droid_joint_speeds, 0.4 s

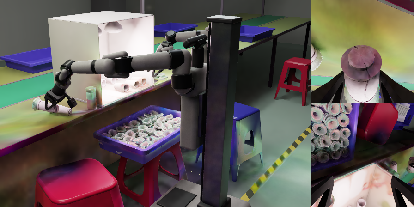R joints -83 77 -67 -111 -24 -63 -26, 384 -121 173, 9 61 -78, -10 79 61, 76. L joints -82 48 -72 -51 -68 -46 -19, 614 423 89, 51 19 -84, -35 94 0, 46. Torso joints 360. Base. Camera -784 1538 729, 53 -77 -34, -82 -57 0

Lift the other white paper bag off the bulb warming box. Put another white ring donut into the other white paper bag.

[0.00, 0.00, 0.00, 0.00, 0.00, 0.00, 0.00, 0.14, 0.41, -0.70, 0.86, 0.87, -1.09, -0.17, 0.41, 1.00, 0.000, 0.000, 0.000, -0.005]
